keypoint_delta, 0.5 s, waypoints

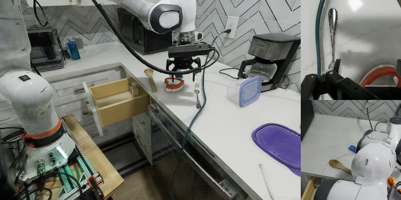R 145 329 621, 10 99 -2, -98 10 14, 88. Camera 418, -1 57 82, 100 2 0

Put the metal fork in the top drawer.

R587529483471512502479490507
